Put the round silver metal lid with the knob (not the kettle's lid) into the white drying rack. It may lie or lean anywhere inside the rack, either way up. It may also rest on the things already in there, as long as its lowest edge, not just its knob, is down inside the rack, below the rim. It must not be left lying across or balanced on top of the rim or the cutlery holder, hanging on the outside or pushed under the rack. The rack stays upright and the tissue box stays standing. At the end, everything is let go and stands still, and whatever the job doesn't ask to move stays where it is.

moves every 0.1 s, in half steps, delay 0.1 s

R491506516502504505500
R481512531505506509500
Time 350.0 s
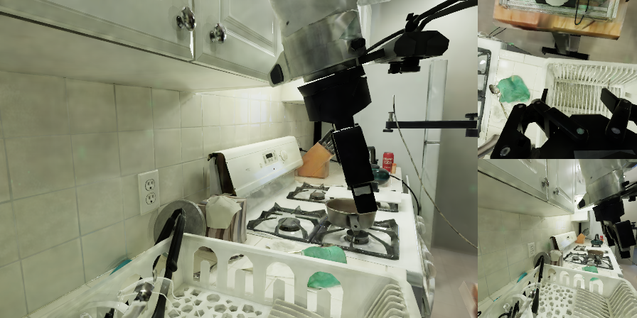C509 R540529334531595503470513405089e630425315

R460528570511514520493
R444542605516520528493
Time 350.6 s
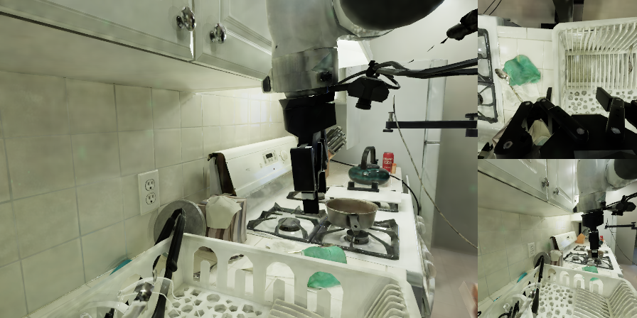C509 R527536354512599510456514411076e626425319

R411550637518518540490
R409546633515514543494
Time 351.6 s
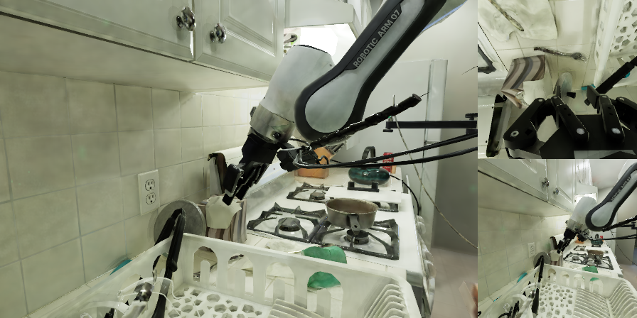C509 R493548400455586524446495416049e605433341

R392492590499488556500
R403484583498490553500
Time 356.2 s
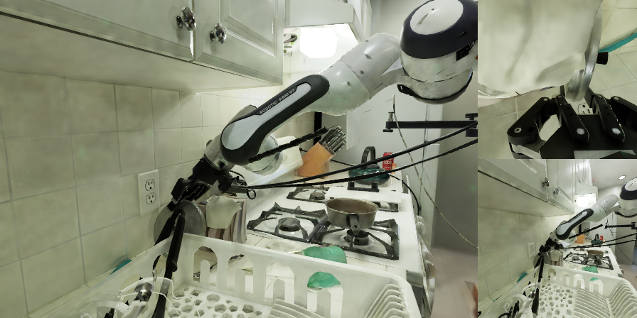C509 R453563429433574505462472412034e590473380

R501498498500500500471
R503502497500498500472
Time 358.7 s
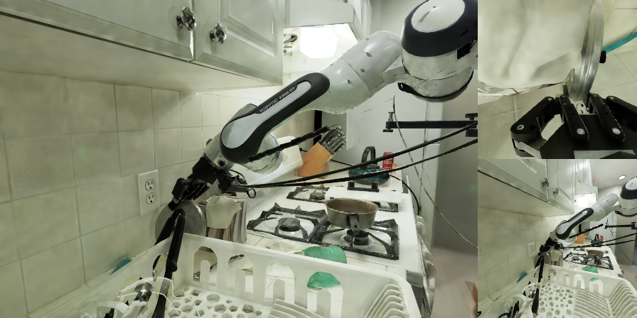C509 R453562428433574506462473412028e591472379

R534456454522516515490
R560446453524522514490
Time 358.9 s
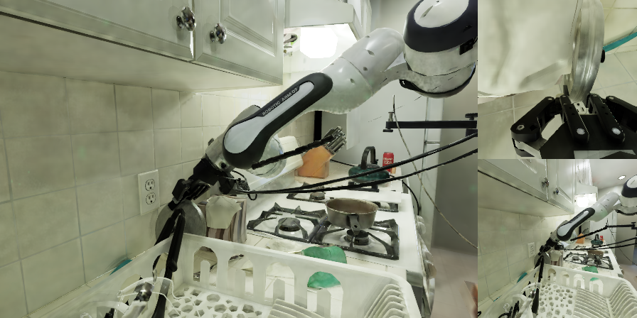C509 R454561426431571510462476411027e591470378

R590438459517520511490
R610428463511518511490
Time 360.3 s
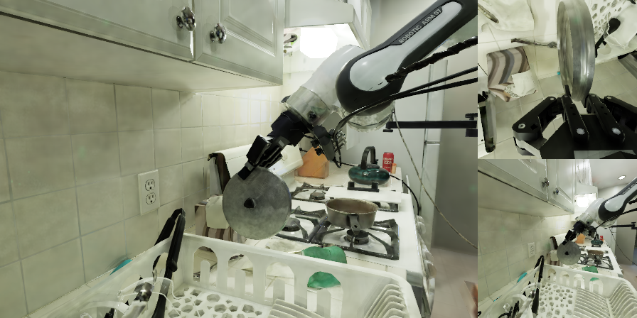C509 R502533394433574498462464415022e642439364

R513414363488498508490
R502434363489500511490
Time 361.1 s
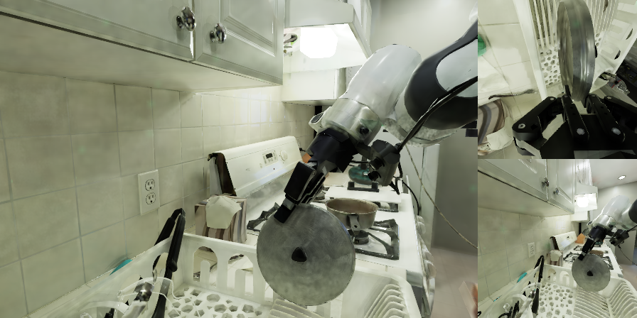C509 R517546359440578484462455419022e648437359

R459498526509502521490
R452480528511502520490
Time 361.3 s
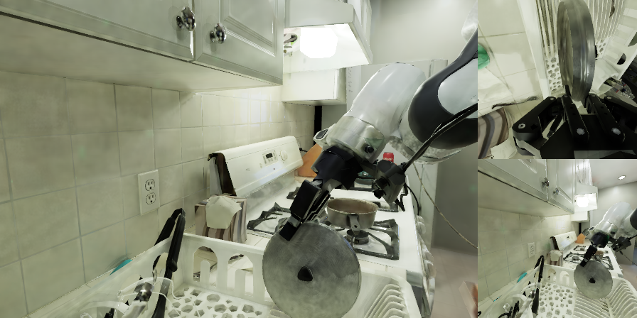C509 R519553358440578484461454420022e645438362

R447460528511502520490
R450454527510500517490
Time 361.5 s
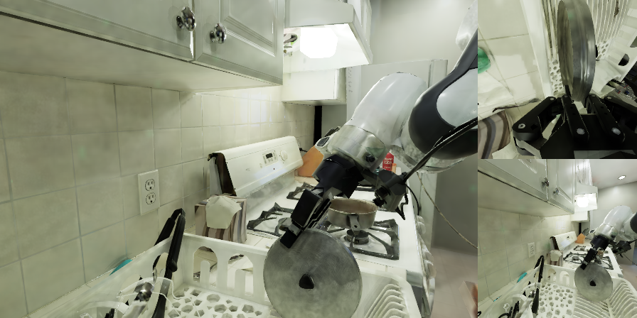C509 R518555359439578484461453420022e643438363

R453454526511500515490
R455454525511500515490
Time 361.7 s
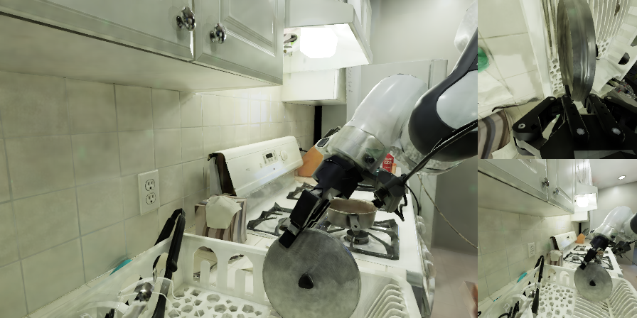C509 R518555359438577484462453420022e642439364

R455454525511498515490
R455454525509498515490
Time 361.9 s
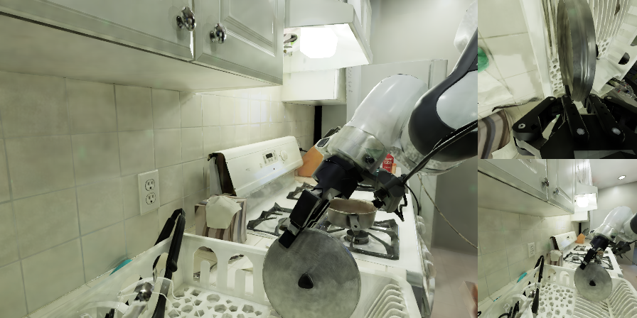C509 R518555359438577485462453420022e642439364

R455452525509500515490
R455452525509500515490
R458452528506500518490
R463450532502500520490
R468448536496500526490
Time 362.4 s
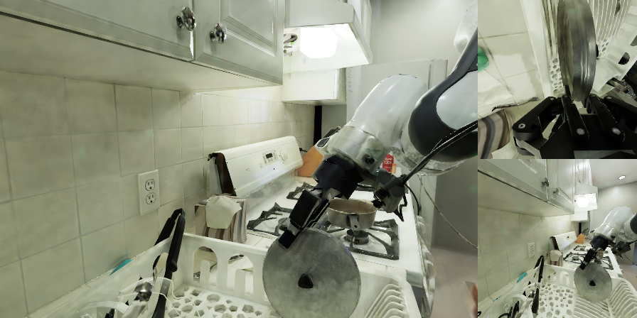C509 R518555359438577484462453420022e642439364

R472446542492502531490
R477448545488502534490
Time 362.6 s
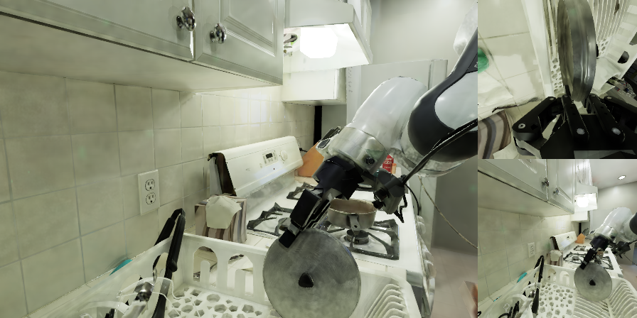C509 R518555359437576483462451422022e644441366

R478448547487502536490
R477448545488502534490
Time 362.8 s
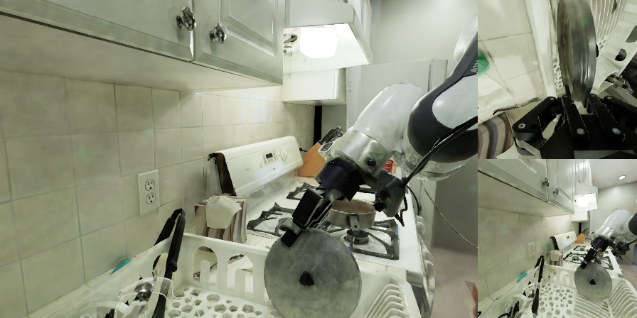C509 R519556361434573480463446424022e648445370

R474446541491502533490
R470444537495502528490
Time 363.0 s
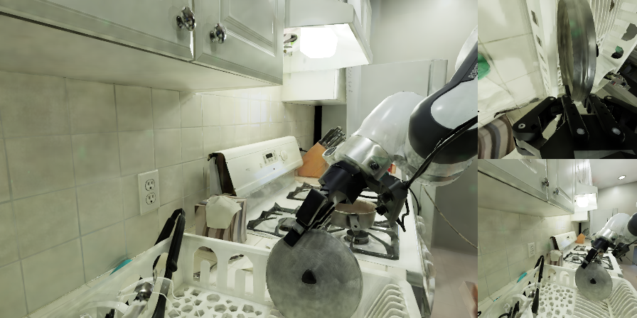C509 R521556362431569478465442426022e652449374

R465442533499502523490
R461440532502502520490
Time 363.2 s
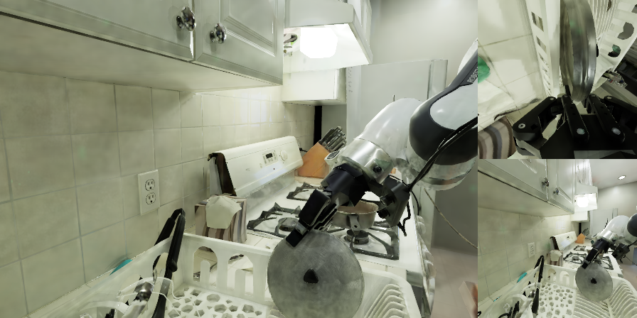C509 R522557362430567476467439428022e655453377

R460438535505504519490
R461440538508504518490
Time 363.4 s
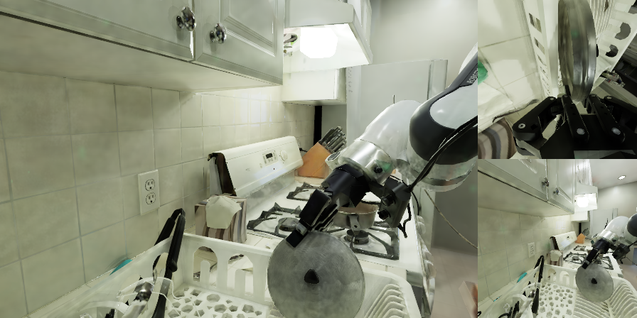C509 R521557362429566475468438429022e657454378

R461440538508504518490
R463444537507504516490
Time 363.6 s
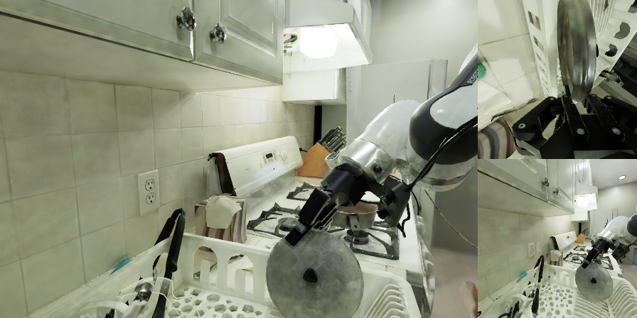C509 R521555362428565475469438428022e657455378

R473456528504504512490
R482474517501504507490
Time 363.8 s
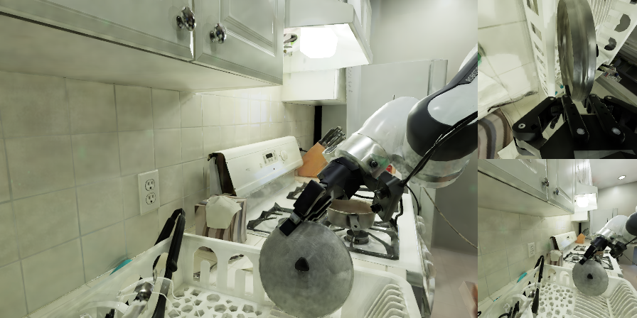C509 R518552365425562477471438427022e658456378

R493488506
hold
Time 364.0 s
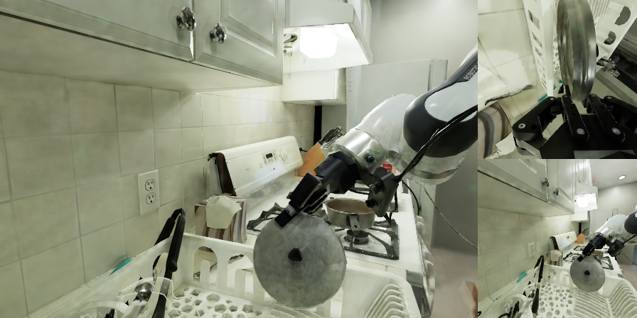C509 R517549367424561478472438427022e659456379

R502502496
R502504496
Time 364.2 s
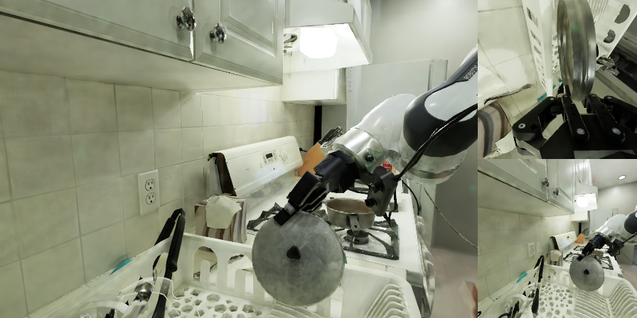C509 R516549367423560478472437427022e659457379

R503504497
R503504497
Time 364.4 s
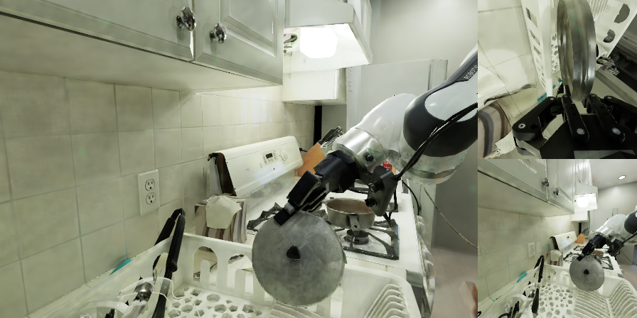C509 R516549367423560478472437428022e659457379

R503504497
R503506497
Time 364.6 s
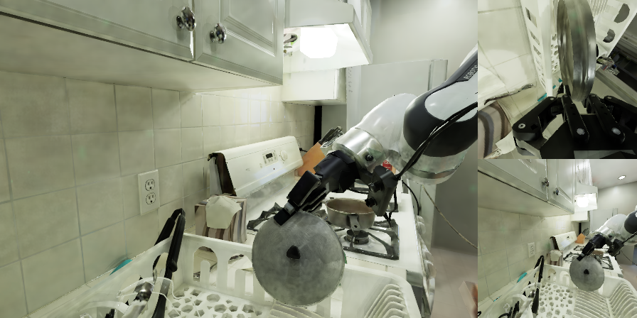C509 R516549367423560478472437428022e659457379

R503504497
R503504499
R502504501
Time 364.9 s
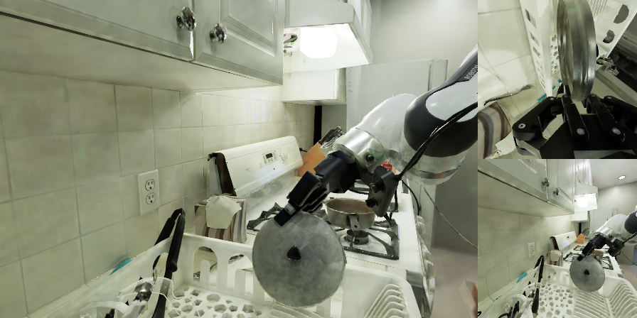C509 R516549366423560477472437428022e659457379

R501504503
hold
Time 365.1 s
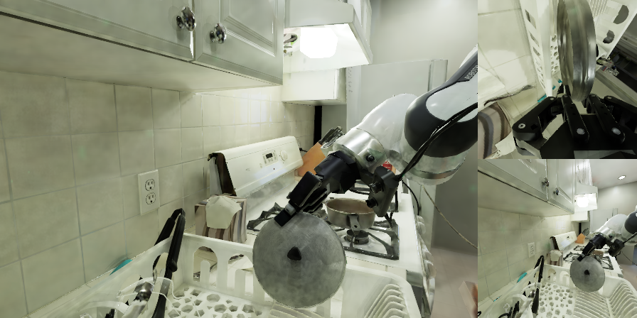C509 R517549366423560477472437428022e659456379

hold
hold
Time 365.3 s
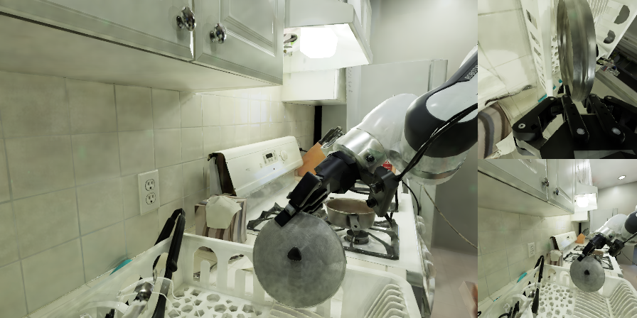C509 R517549366424561478471437428022e658456378

hold
hold
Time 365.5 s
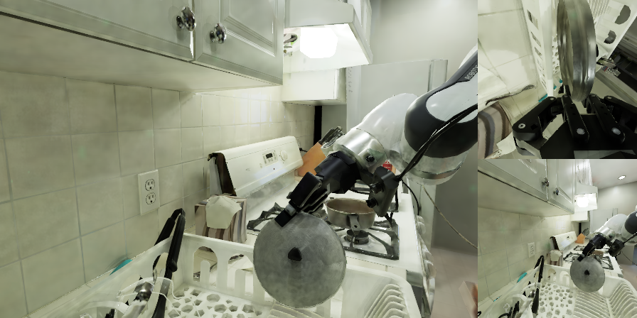C509 R517549367424561478471438427022e658456378

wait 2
R500506500
R500512500500504500490
R502522501500506500490
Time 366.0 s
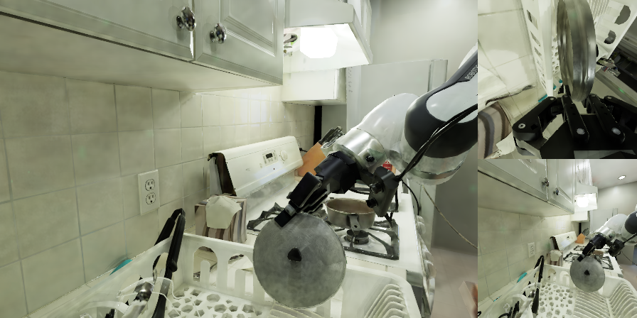C509 R517549366424561478471438427022e658456378

R504532502498508499490
R506536502499508497490
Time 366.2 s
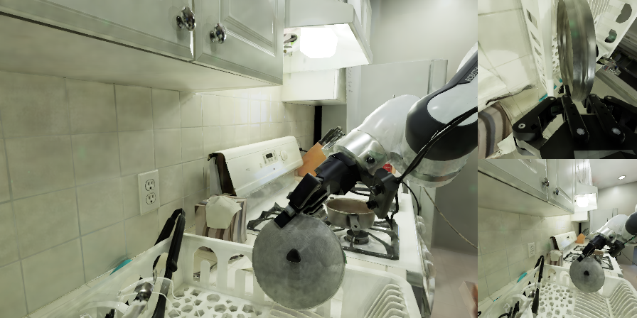C509 R517550366423560479470437428022e657456379

R506534502499508497490
R505530504
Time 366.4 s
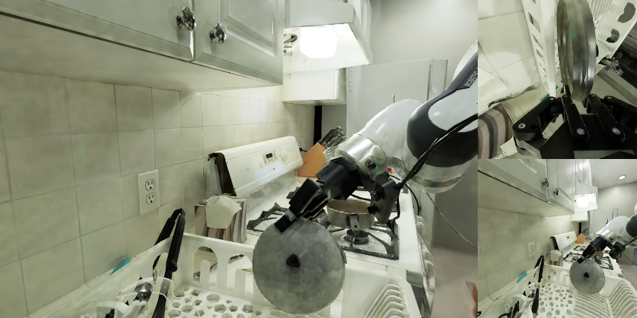C509 R517552366423560481469437428022e655456380

R506526502
R505522504
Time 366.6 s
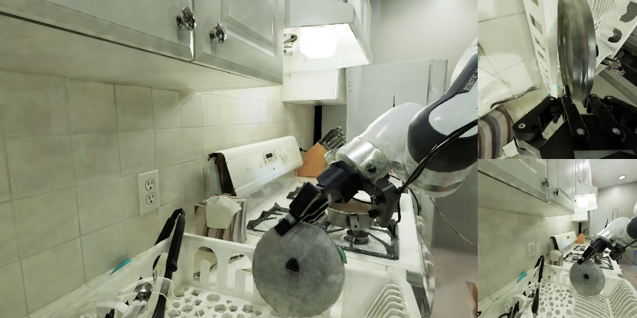C509 R517554366422560482468437429022e653456380

R506518502
R504514502
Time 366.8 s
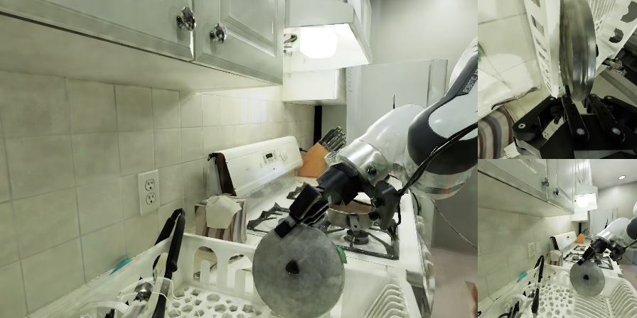C509 R517554366422560482468437429022e652456380

R504512502
R504512502
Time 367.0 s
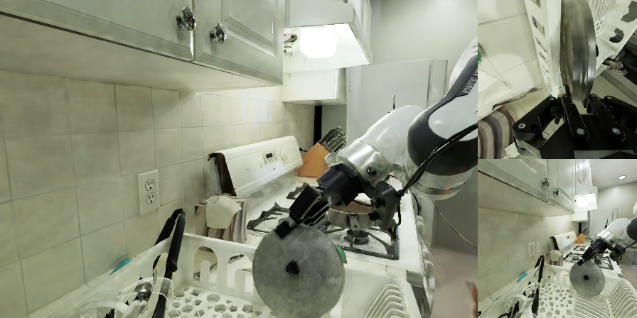C509 R517555366422560482468437429022e652456380

R504512502
R504510502
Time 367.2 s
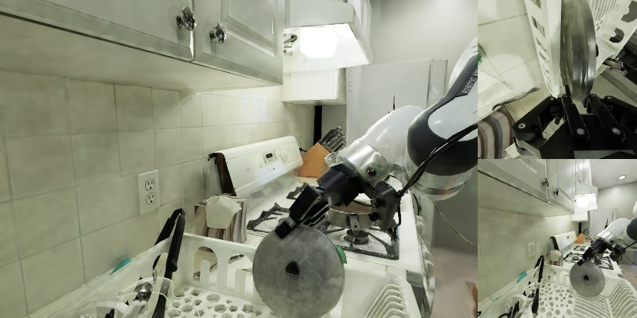C509 R517555366423561482467437429022e652456380

R502506501
R502506501
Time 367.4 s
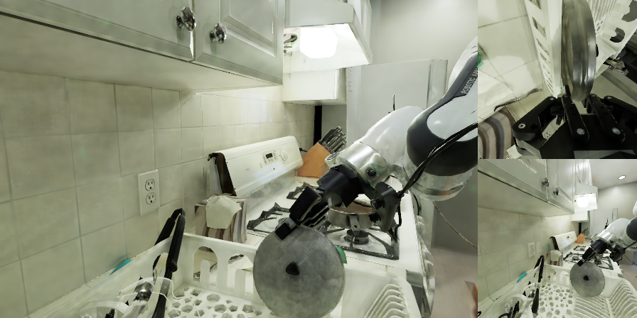C509 R517555367423561482467437430022e652456381

R502506501
R503506499
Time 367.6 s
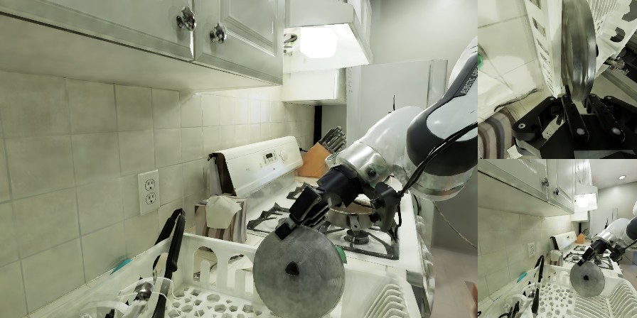C509 R517555367423561482466437430022e652456381

R503506499502498501525
R503506499502498501525
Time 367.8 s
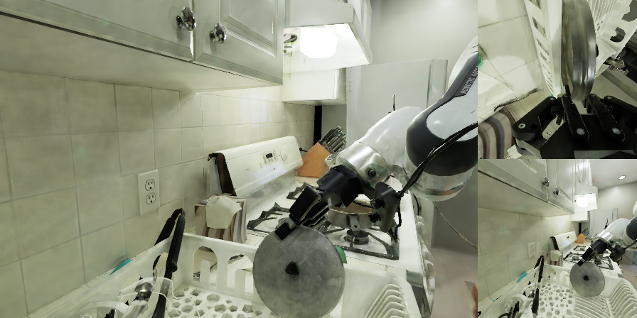C509 R517555367423561482467437430022e652456381

R503506499500498500525
R500500500500498500516
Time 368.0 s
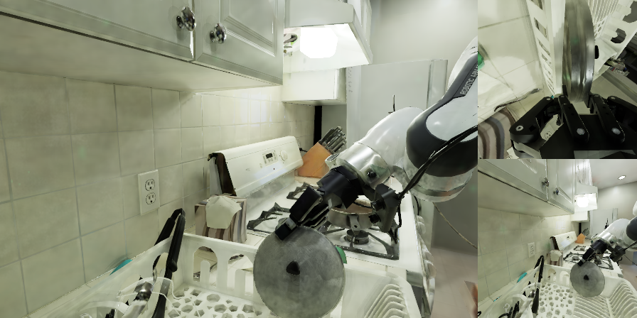C509 R517556367423561482467438429036e652456381

R498496499499500502507
R498496499
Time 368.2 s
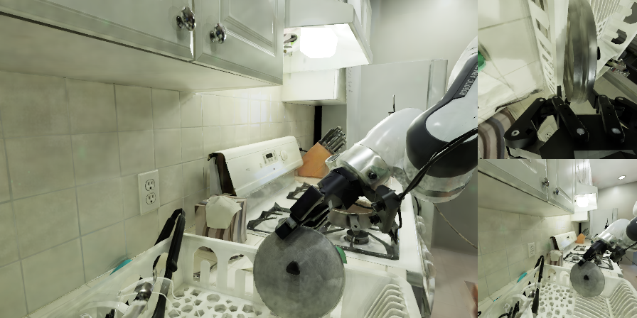C509 R518557367423561482467438429047e652456381

R498496499
R498496499
R498496499
R498496499
R498496499
R498496499
R499488502
R502482505
R505468513
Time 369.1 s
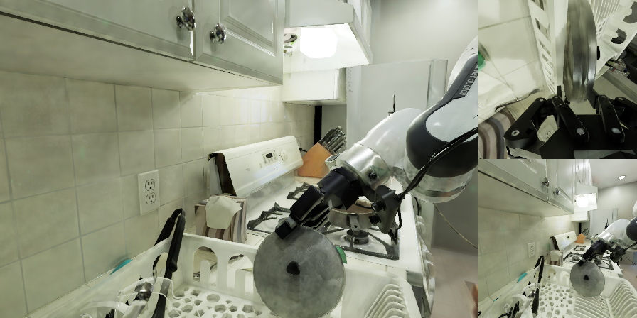C509 R517556367423561482467438429047e652456381

R509458521
R514448525
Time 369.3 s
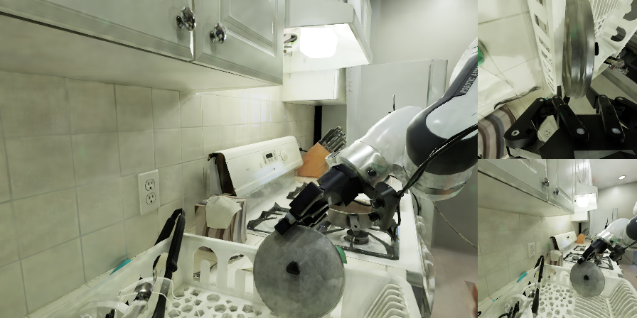C509 R517554368422560483467438429047e653456380

R518438529
R516432528
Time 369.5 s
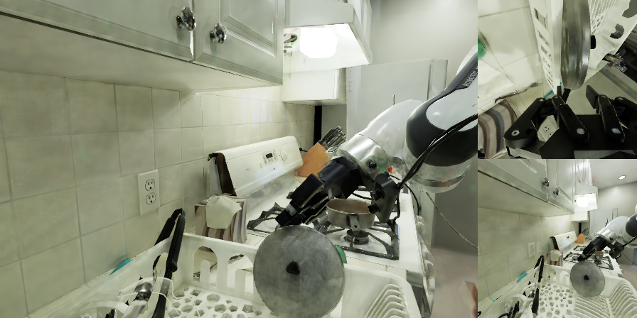C509 R518551370422560483468438429047e657455378

R516428528
R512438522
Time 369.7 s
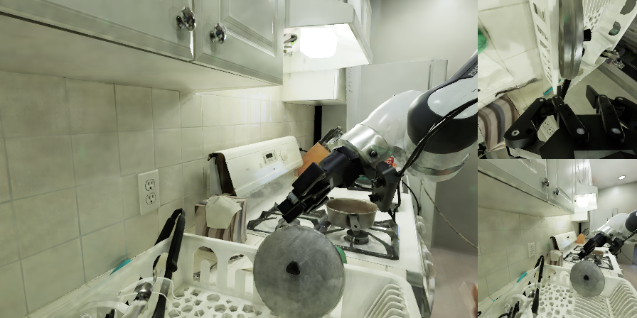C509 R519546372422560483468438429047e662455375

R508446516
R505466509
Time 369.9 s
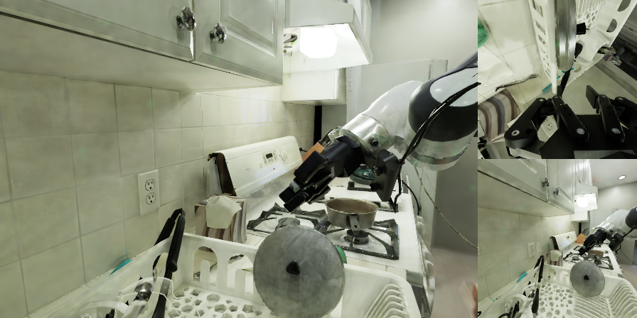C509 R520541374422560483468438429047e667454373

R502480505
R503490503
